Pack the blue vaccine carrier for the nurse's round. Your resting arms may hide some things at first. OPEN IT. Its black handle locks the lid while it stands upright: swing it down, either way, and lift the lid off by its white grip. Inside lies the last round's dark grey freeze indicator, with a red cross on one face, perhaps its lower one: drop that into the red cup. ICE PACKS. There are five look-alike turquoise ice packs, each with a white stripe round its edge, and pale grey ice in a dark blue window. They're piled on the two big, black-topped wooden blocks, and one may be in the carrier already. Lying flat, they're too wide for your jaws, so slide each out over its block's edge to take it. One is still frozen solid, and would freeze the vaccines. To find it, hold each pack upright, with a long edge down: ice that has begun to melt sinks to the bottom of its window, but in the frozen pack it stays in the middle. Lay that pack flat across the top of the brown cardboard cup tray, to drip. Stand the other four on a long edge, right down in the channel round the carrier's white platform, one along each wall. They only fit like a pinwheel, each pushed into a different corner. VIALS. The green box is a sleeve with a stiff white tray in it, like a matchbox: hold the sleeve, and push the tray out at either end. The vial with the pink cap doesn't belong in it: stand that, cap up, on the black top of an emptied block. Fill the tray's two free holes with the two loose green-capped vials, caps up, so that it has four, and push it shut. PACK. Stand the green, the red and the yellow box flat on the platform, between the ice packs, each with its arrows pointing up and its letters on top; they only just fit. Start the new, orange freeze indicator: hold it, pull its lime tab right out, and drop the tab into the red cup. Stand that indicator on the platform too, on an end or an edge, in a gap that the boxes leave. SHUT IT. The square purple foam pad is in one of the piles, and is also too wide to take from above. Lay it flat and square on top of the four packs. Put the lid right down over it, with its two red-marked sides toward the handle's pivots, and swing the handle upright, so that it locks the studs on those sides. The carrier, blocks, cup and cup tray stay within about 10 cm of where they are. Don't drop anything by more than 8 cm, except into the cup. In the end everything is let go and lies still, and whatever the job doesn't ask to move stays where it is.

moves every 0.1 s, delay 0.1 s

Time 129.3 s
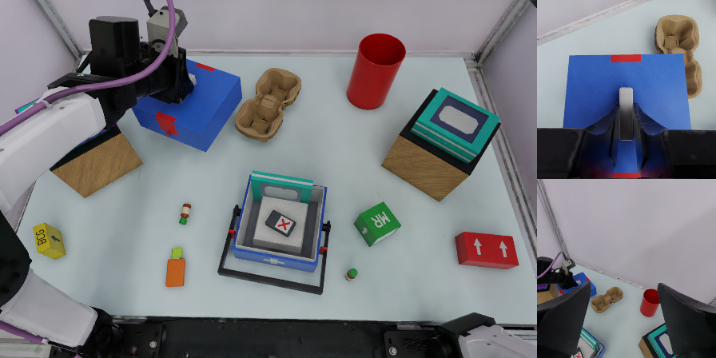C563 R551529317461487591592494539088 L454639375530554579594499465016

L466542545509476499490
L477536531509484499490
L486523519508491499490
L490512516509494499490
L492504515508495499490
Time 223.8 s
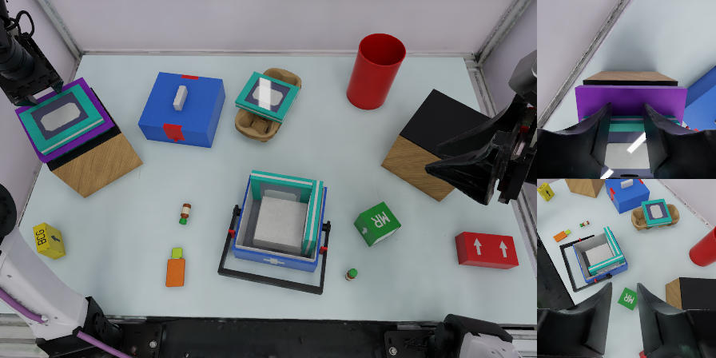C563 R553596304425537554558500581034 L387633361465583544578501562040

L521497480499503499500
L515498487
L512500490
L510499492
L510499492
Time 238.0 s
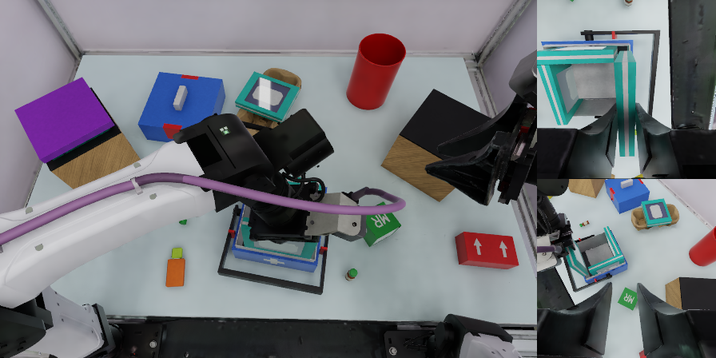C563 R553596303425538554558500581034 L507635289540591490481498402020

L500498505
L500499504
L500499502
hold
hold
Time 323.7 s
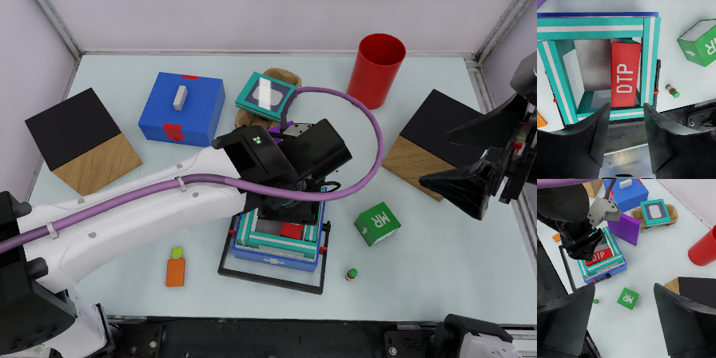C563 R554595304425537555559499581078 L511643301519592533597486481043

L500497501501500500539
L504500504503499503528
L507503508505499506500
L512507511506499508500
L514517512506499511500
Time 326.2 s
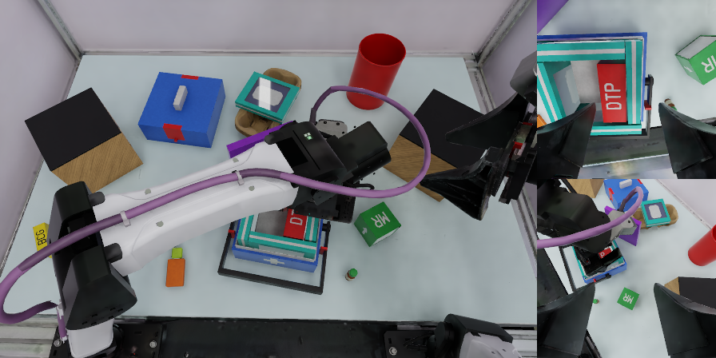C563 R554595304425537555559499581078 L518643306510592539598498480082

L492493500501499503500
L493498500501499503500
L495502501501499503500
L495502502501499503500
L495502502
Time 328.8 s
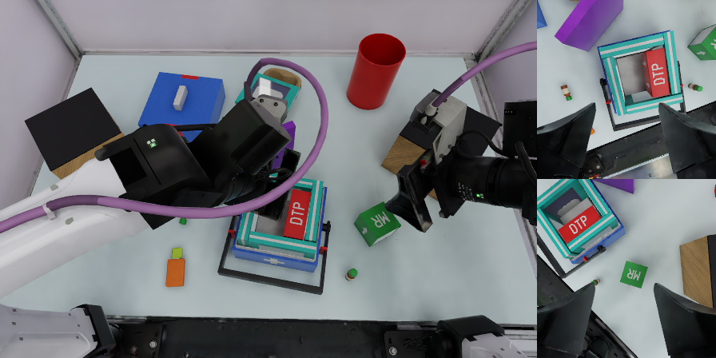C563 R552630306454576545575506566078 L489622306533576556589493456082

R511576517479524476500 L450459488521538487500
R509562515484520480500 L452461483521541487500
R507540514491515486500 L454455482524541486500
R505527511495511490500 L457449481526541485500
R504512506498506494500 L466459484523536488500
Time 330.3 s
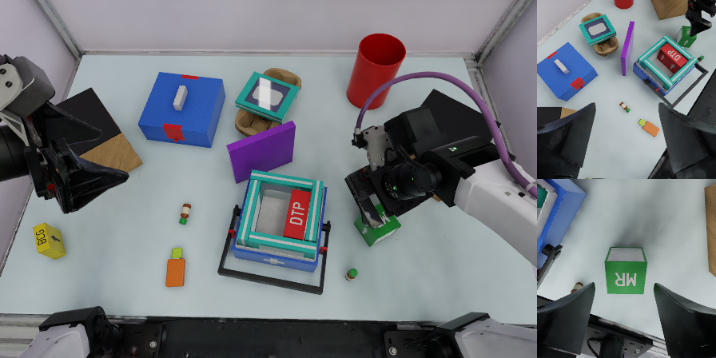C563 R554657309484595528588501548078 L447598307573541555560500420082

L507494496503505497500
L505496497502503498500
L503499499
hold
hold
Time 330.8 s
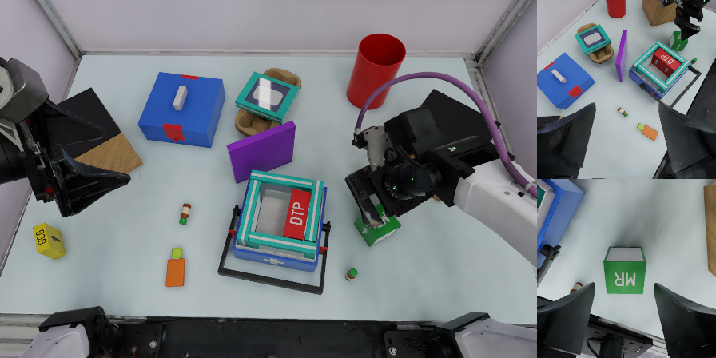C563 R554657309484595528588501548078 L449596306577537552556501417082

L500503502
L500503502
L500504501
L500503501
L499503501
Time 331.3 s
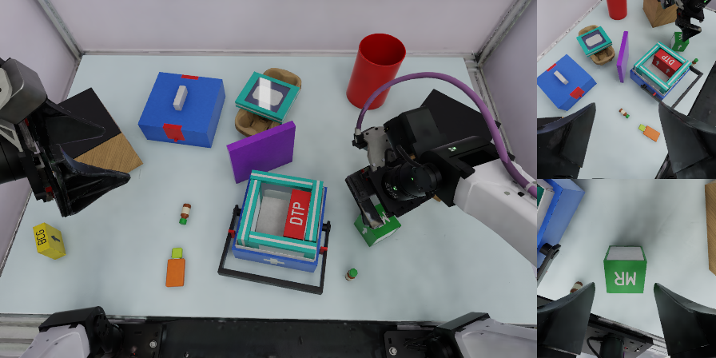C563 R554657309484595527588501548078 L449595306577537553556502417082

L499502501
L499502501
hold
hold
hold
hold
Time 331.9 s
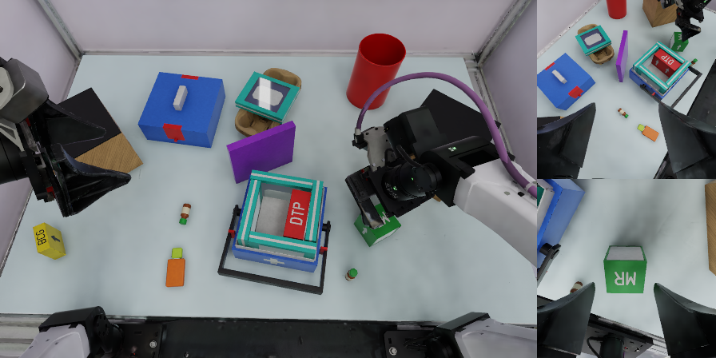C563 R554657309484595527588501547078 L449596306577537553556501417082

R500509504502501500500
R499519507504501500500
R500529505503501500500
R502538500
R504535495499501499500
R504529494499500499500
R503518496
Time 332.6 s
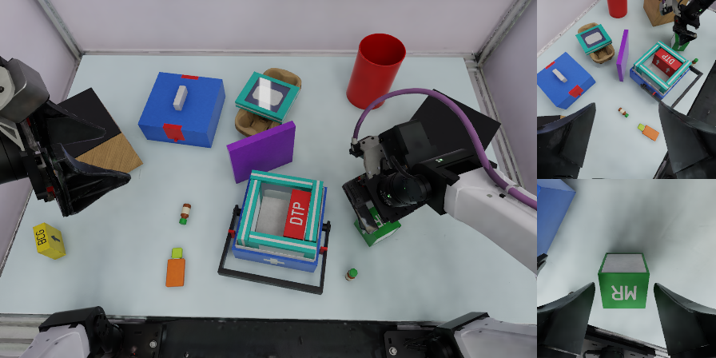C563 R554665309485595528588500547078 L449596306576537553557501418082

R502513497
R502510497
R502509496
R503510495
R503510495
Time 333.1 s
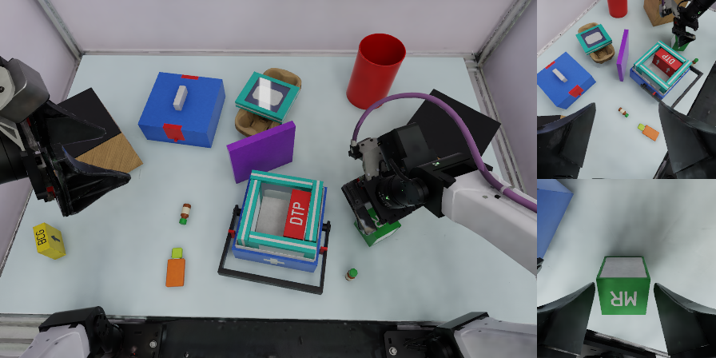C563 R554667309485595529588500547078 L449596306576537553557501418082

R503508495
R502504498
hold
hold
hold
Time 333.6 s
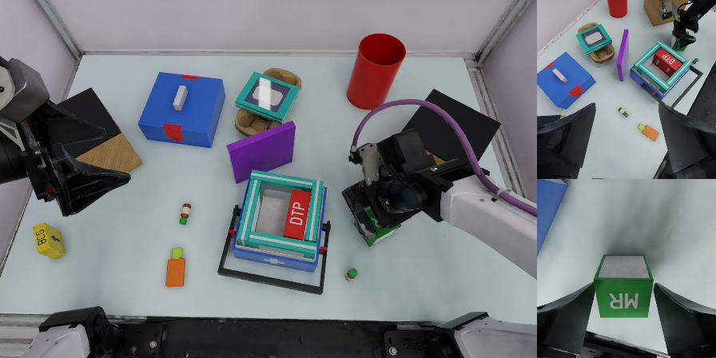C563 R555669308485595528588500547078 L449596306576537553557501418082

hold
hold
R500500499500500500460
R500500499500500500460
R500500500500500500460
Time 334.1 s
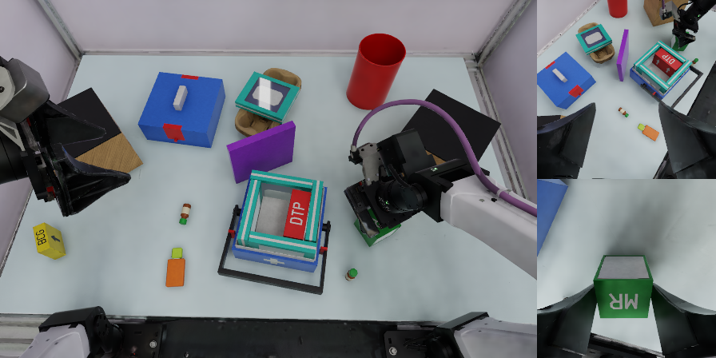C563 R555669308485595528588500547064 L449596306576537553557501418082

R500500500500500500460
R500500500500500500460
R500500500500500500460
hold
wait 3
R501486497499500500490 L512504502492500495460
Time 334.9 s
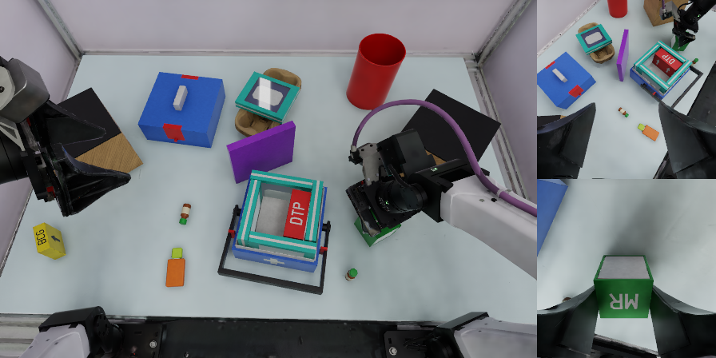C563 R555669308485595528588500547060 L449596306576537553557501418082

R502473494498500499490 L523508505484499490460
R501454490497498499490 L551516504469503482460
R499436490498497500490 L570521504457505476460
R485420487500490501490 L584523503450507473461
R474414478499483501490 L587522504448507472478
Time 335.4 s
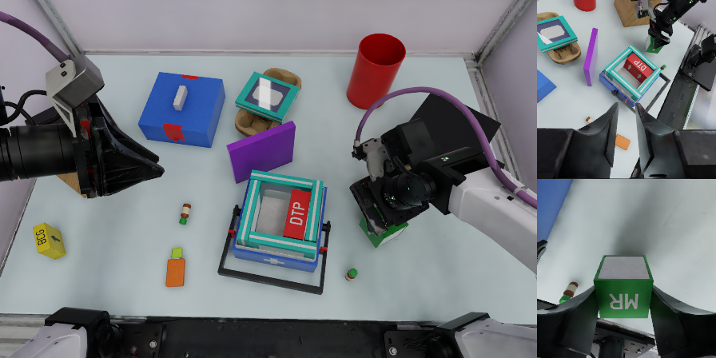C563 R555659306486596525588500547060 L466603305586539533546468417011

R459417467498474500490 L587516505448507471500
R453423461497470500490 L588509503450509469500
R455438461498471500490 L587506500451511469500
R459451465498474500490 L583503496452512469500
R469470473498480500490 L574502496458511472500
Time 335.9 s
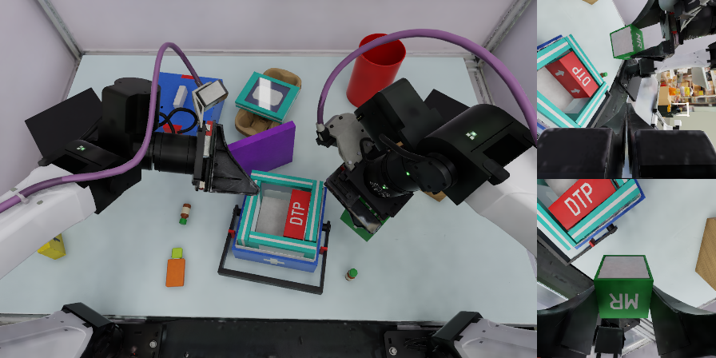C563 R538631299477594524568498573060 L499620303597526501524413457000

R476481481498485500490 L568506495460510474500
R488489489498492501490 L554509495468509480500
R494492494499496501490 L541510495475507486500
R496492497 L523500496485505490500
R496492497 L507483499496501491500
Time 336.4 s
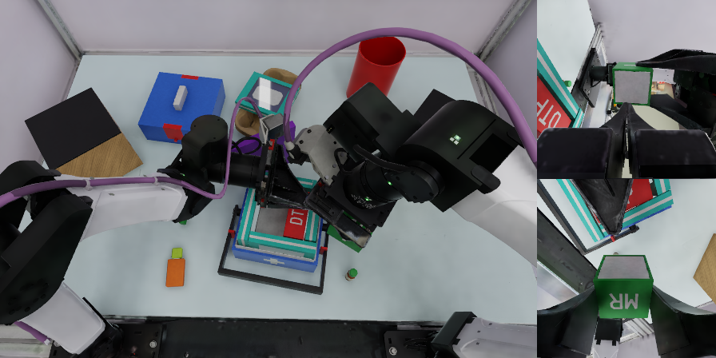C563 R532627294476595519557498582060 L520632301599507485507400499000

R495492497 L500475503503499492500
R496492497 L499481503504499494500
R496492498 L498486503503499496500
R496492498 L498488503503499497500
R496492498 L498490503503499497500
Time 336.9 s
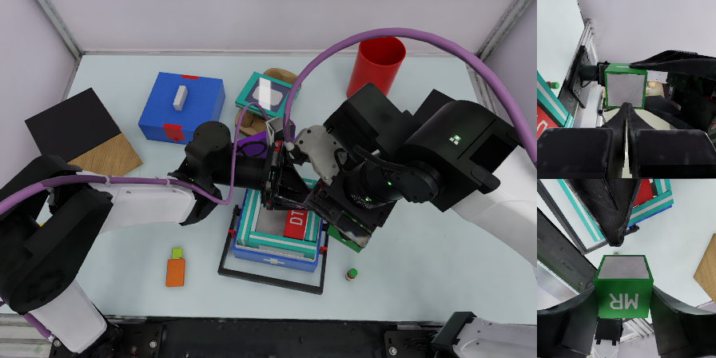C563 R532627293476595518557498582060 L522629301599502484502400502000

R496492498 L498492502
R496495499 L498493502
R498497499 L499494502
L499497502
hold
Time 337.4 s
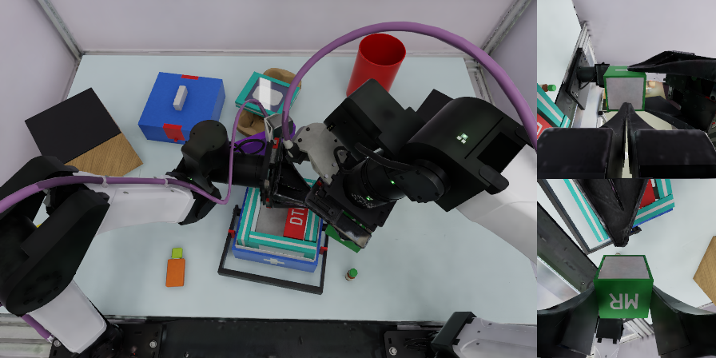C563 R531625293474595518556499583060 L521627301599500485500400500000

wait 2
L506499500
L511497500500499500500
L516497497
L520497494
L521500492
L521502491
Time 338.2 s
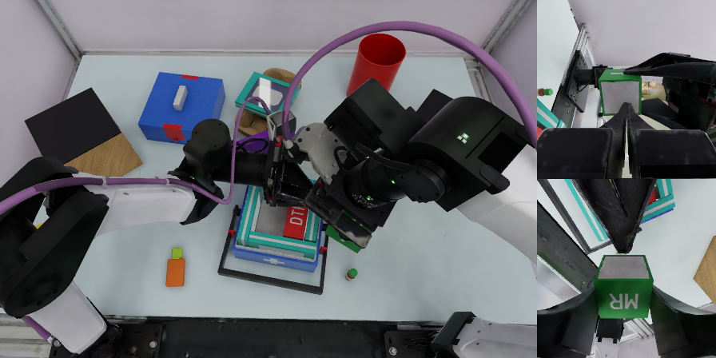C563 R531625293474595518556499583060 L523625300599499485498400498000

L521503493
L521503494
L521504494
L521505493
R497500503 L522505492
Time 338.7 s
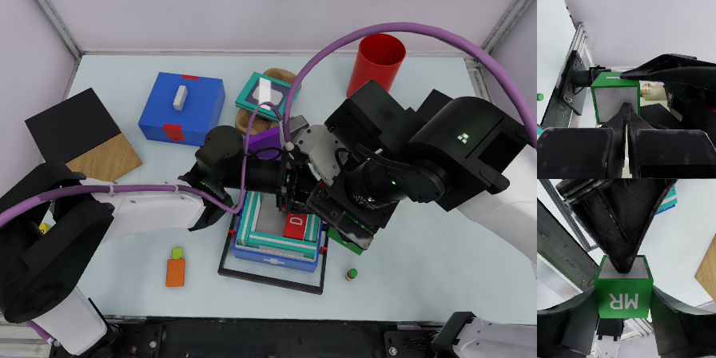C563 R532625292475595517556500583060 L528625297599499485498400498000

R496500504 L523505490
R496500505 L523505490
R496500504 L521506490
R496500504 L515508491499501501500
R497500504 L508509492
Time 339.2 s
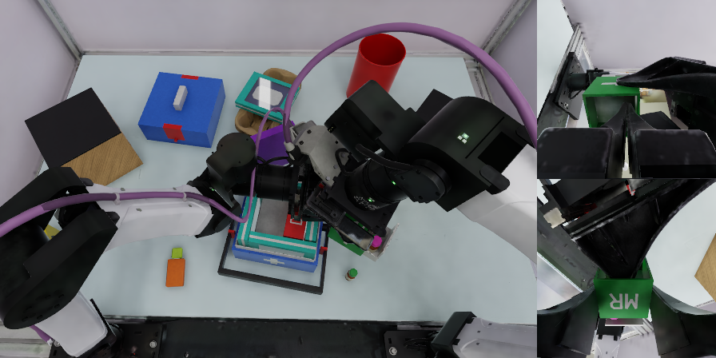C563 R532625292475595517556500583060 L533624294599499486498400499000

R497500503 L500509496499503501500
R498500502 L495509499500503501500
L490509503500503501500
L486510503499504502500
R503501498 L483511505499504502500
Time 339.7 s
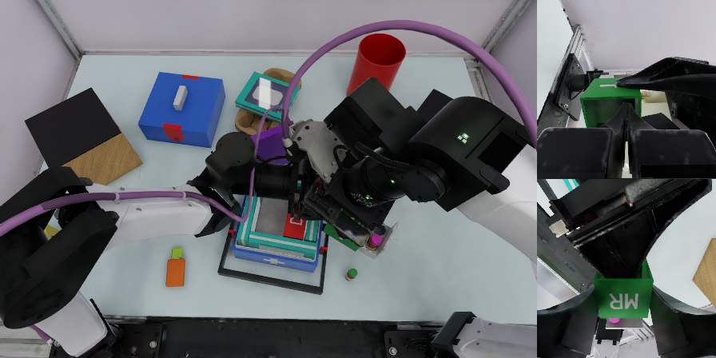C563 R529625294472594520556499583060 L532624295599498486498400498000

R505502495497501498490 L481511506499503502500
R507503493497501497490 L484512506498502502500
R507503494497501497490 L487511506498501502500
R506502494497500497490 L493509501
R506502494497500498490 L497509499
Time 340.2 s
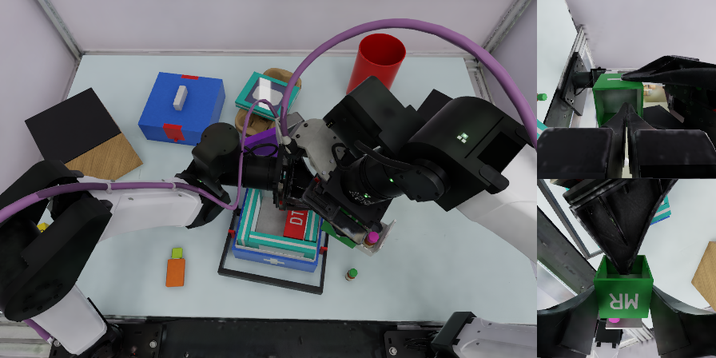C563 R529625294472594520556499583060 L526625299599499486498400498000

R504502496 L499509496498502502500
R503501498 L499509496498502502500
L499509497
L499509497
L499509497
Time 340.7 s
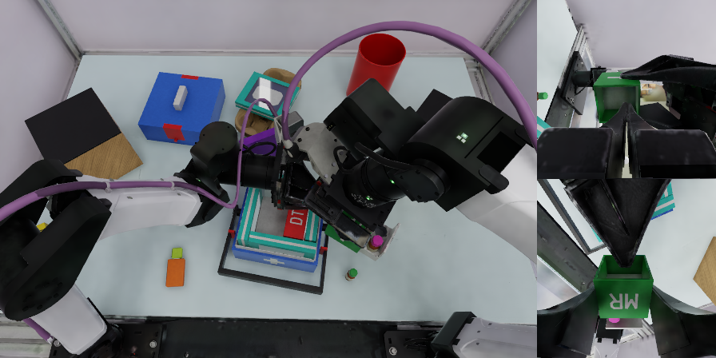C563 R531625293474595518556499583060 L526625299599499485498400499000

L500508498
L500507499
L501505500
L501504500
L501504500
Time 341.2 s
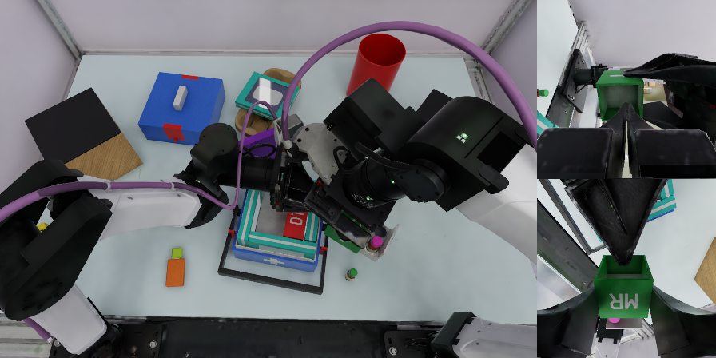C563 R530625293474595518556500583060 L525626299599499484499400499000

L501503500
L501502500
hold
hold
hold
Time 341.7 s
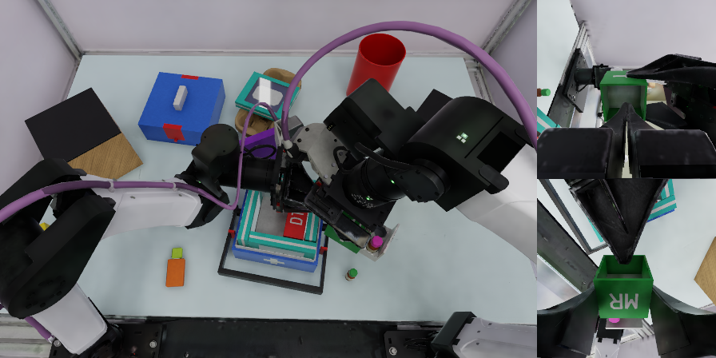C563 R530625293474595518555500583060 L526627299599500484500400500000

hold
R506501508502510501490 L499499499501500500540
R511501516503519502490 L498499498501501500540
R526511532503537502490 L492501507501499501540
R537517545504551502490 L486503517501497503536
R547527554504561502490 L488497521511488513532
R551533558505565502490 L492490522521480522520
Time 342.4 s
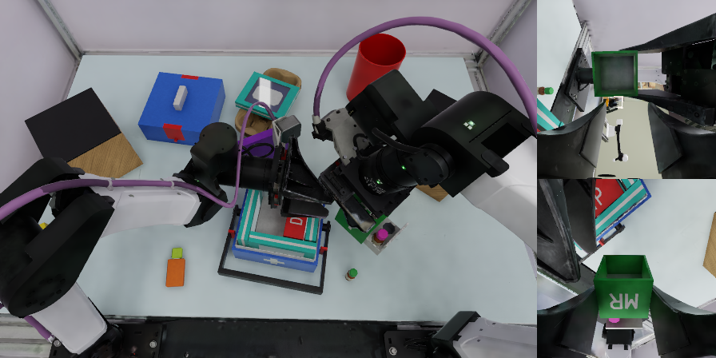C563 R539630300480595524579502561060 L524629301599502486502400501063

R550540557506564502490 L508475514535472529500
R549547556505563501490 L519463512547467531500
R541547548504553500490 L529480507549464534500
R535544541504544499490 L528507511546460537500
R524531530504531499490 L525526518544456537500
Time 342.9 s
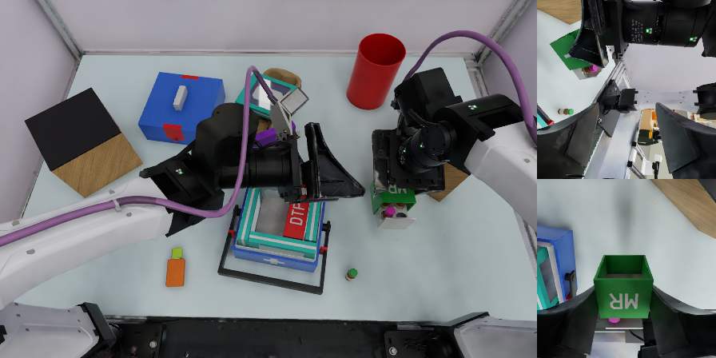C563 R559647316501596529600501492060 L532617300595526519531412464074

R516521521504522499490 L523525522545453535500
R509509514503513498490 L525528520547454532500
R505504508502507498490 L526529516547454530500
R504502505501504498490 L525539511545457528500
R504501504501503497490 L523545509542460525500
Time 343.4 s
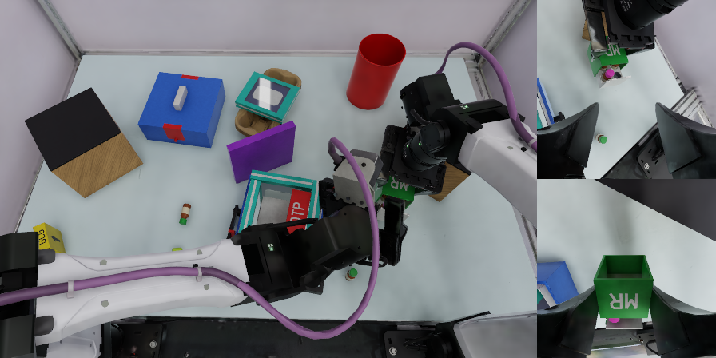C563 R563653321506595530596502473060 L548635295564538566576459450074

R504501504501503497490 L516539510535467518500
R504501504501503497490 L510530510528473512500
R504501504501503497490 L502512511520480506500
R504501504501503497490 L501501509514485502500
R504501504501503498490 L499489506509490499500
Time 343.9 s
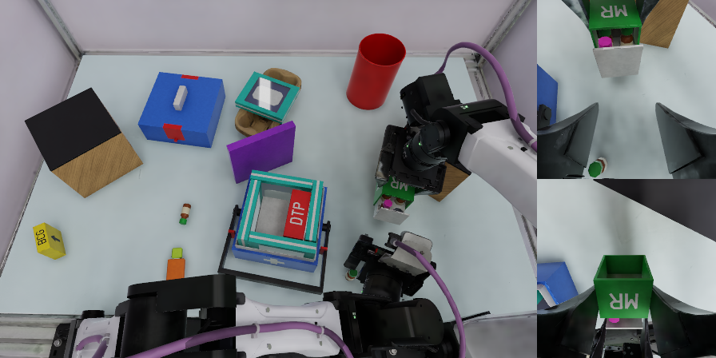C563 R563653321507595530596502472060 L556661294536524590593500463074

R503501504501502498490 L500484504506493497500
R501500503 L499483503504494496500
R500499503 L500484502504495496500
R500499502 L501485502503496496500
L501485502503496496500
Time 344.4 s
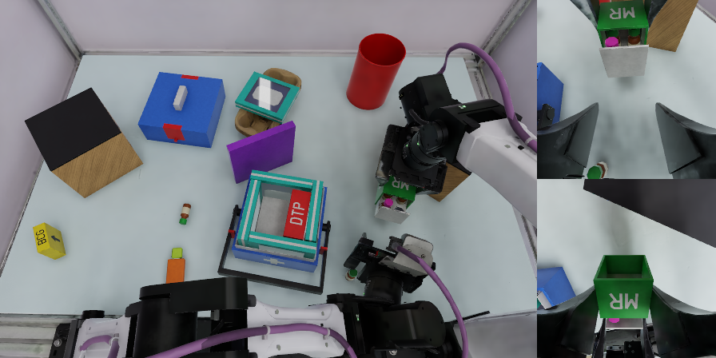C563 R564654321510595530595500470060 L555661295532521592594502467074

L501487502502496497500
L500491501502497498500
L499496500
L498501499
L499502499
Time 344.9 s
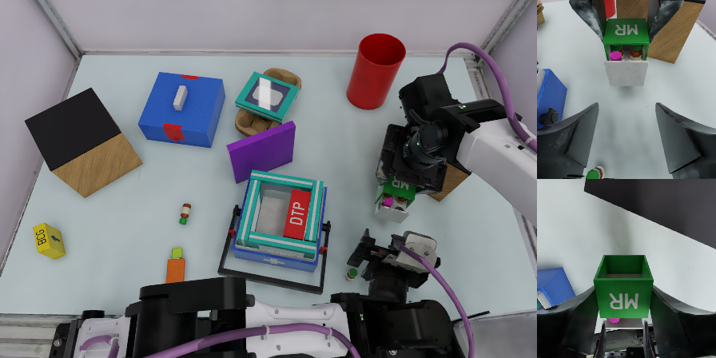C563 R564654322510595530595500470060 L556657296529517594596500471074

L500502499
L500502500
L500502500
L500502500
L500502500
L500502500
L500502500
L500502500
L504500505499501499500
L509498511500502498500
L511498515500502498500
L513498518500502497500
L511498523499501497500
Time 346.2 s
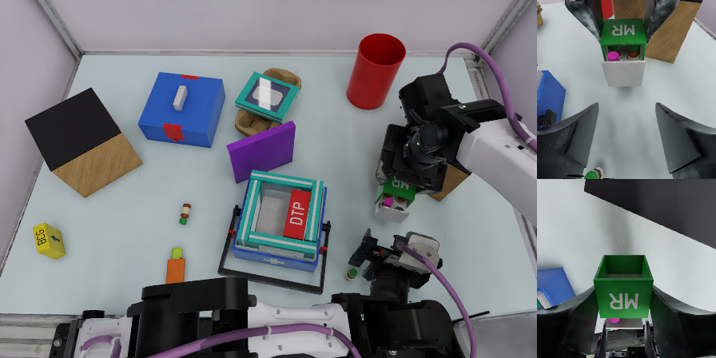C563 R564654322510595530595500470060 L557657297530517594595501469074

L510497525499501497500
L511496525500501497500
L511496524500501497500
L508500521500501498500
L504503518499501500500
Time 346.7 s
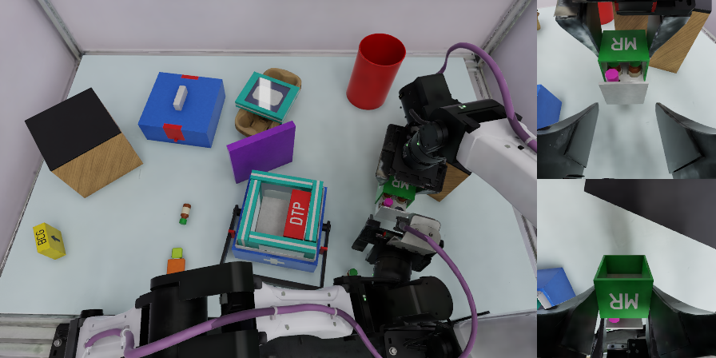C563 R564654322510595530595500470060 L559657304529517594595501470074

L503502513
L504500509
L505499507
L505499506
L504499506
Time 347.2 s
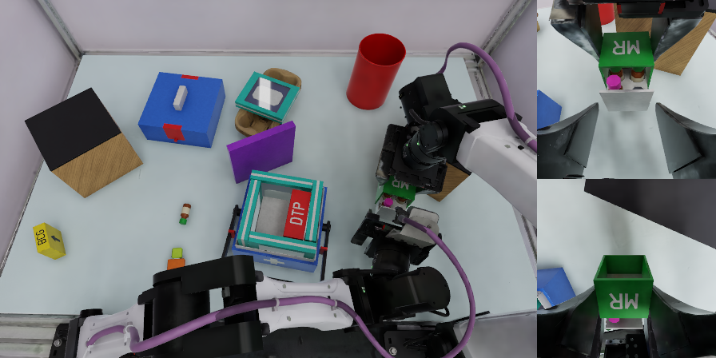C563 R564654322510595530595500470060 L559658306529517594595501470074

L503499505
L501499504
L501499502
hold
hold
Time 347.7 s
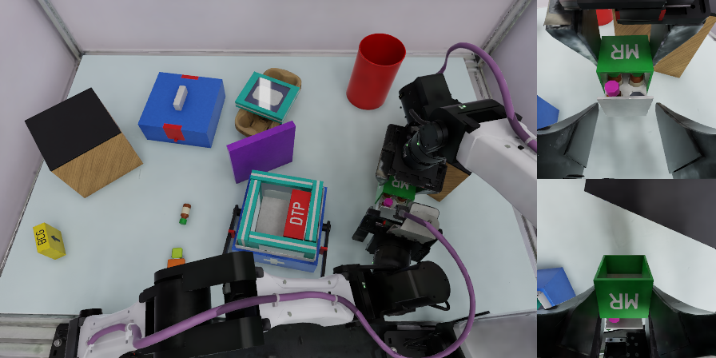C563 R564654322510595530595500470060 L560658308530518594595500469074

hold
L500499500500500499460
L500500500500500499460
L500500499500500499460
L501500499500500499460
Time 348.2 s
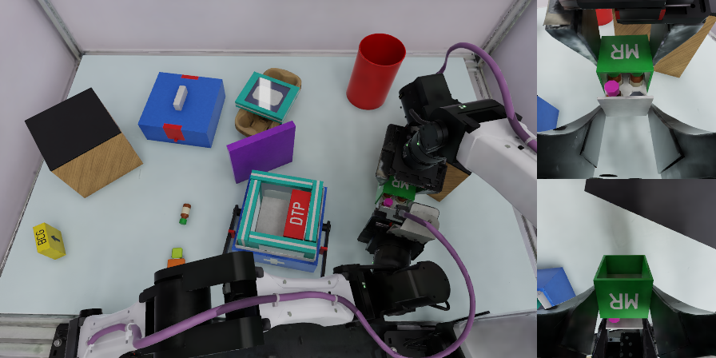C563 R564654322510595530595500470060 L560658308530518594595500469053

L500500499500500499460
L500499499500500499460
L501499499
L500500500
L500500500
hold
L499498495
L498497491
L497497489
L496497487
L494497486
L493498484
L492498482
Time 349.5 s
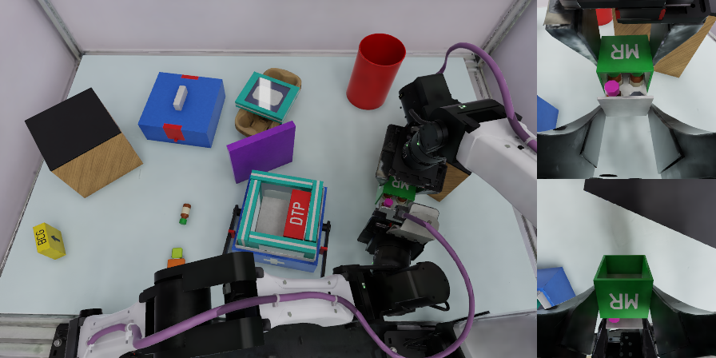C563 R564654321510595530595499470060 L560658307530517594595500469053

L492498481
R499498501 L493498484
R499498501 L495499487
R499498501 L495499489
R500498501 L495499489
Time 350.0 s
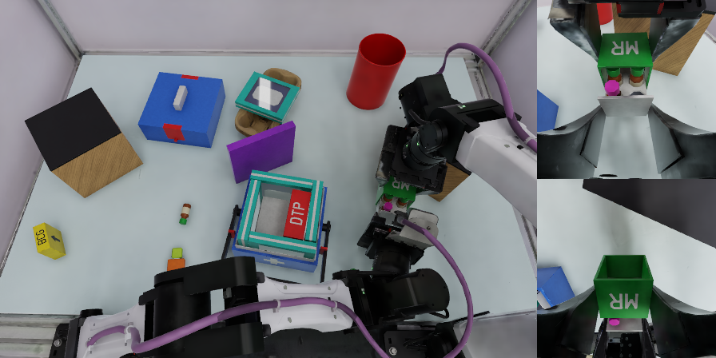C563 R564654321510595529596499471060 L560658306530516594595499470053

R500498502 L495499489
R500499501 L495499489
R499499501 L495499489
R499498501 L495499490
R499498502 L495499492
R500499502 L497499496
R500499502 L498499500
R500498503
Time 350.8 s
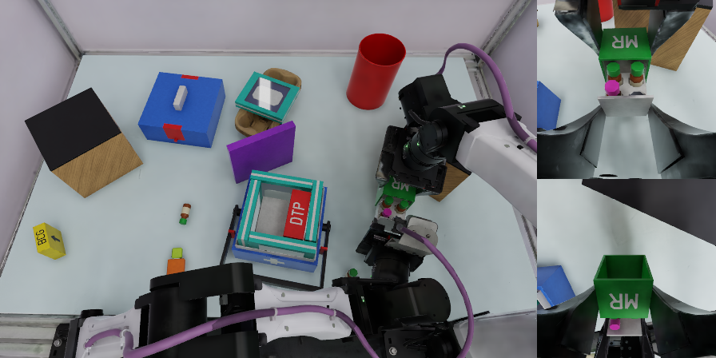C563 R564654321509595529596500471060 L558658302530517594595500470053

R501498503
R501498503
R501498503
R501498503
R501499503
R501498503
R501498503 L498498498
R500498503 L497497495
R501499502 L497497493
L497499492
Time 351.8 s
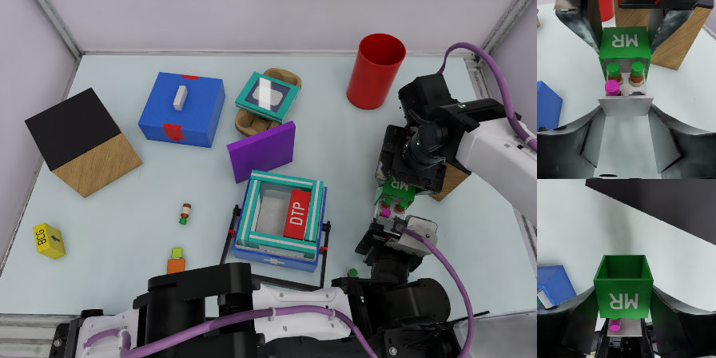C563 R564654321509595529596500470060 L558658302530517594595500470053

L499500493
L501500495
L501500496
L501500497
L501500497
L502500496
L502500496
L502500496
L502500497
L502500497
L502500497
L501500497
L501500497
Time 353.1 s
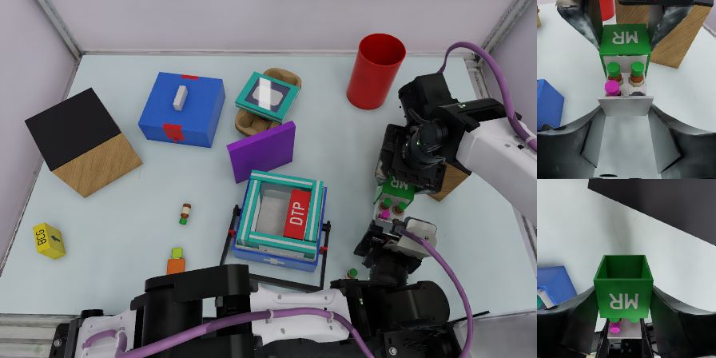C563 R564654321509595530595500470060 L557658301530518594595500470053

L501500498
hold
hold
hold
L504498502501500498524
L506495505501500497524
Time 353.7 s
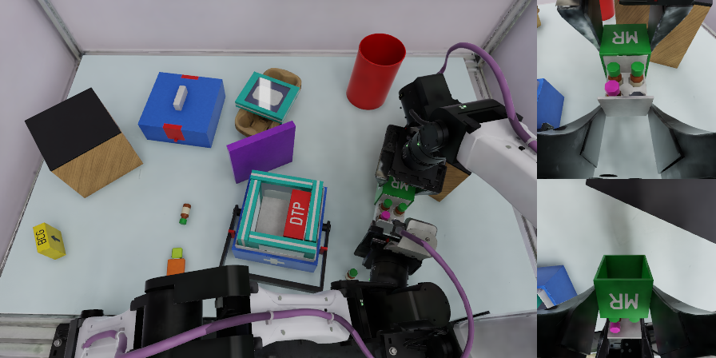C563 R564654321509595530595500470060 L557658301530518594595500470053

L505496506501500498523
R498503491496500501490 L504498512
R497505484492499502490 L498500515500498500500
R497505483492499502490 L493502517500497502500
R497505483492499502490 L490503508500497502500
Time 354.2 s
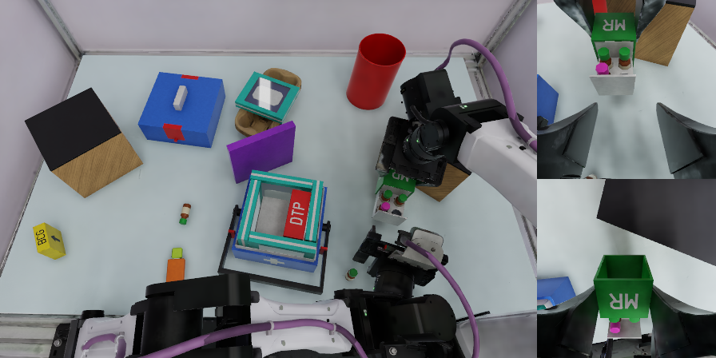C563 R565653326511592536595500469060 L559656297532517593595498468076

R497505485492499502490 L487503498500497502500
R497504488494499502490 L485502487500498502500
R497503492496500501490 L482501479501498503500
R498502496 L485497481501499502500
L489491489500499501500
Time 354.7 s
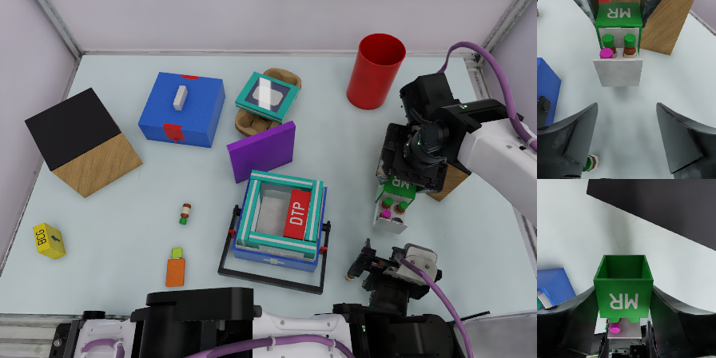C563 R564653322510595531595500470060 L557660290531517594595500469076

L491487503
L491487513
L492488517
L493488517
L493488517
